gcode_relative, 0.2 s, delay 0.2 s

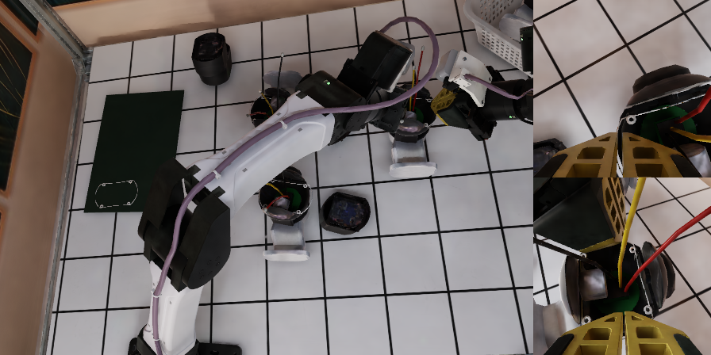R 419 -112 118, 27 78 -56, 95 -32 2, 0. L 438 -28 109, 51 -25 -82, -43 -90 1, 0. Camera -10 -20 877, 36 22 -91, 8 -98 -20

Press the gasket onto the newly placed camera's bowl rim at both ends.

T1 G91 G1 X0.0 Y0.0 Z0.0 A0.1 B-0.2 C0.3 S0.0
T2 G91 G1 X0.4 Y-0.2 Z0.1 A0.3 B0.3 C0.0 S0.0
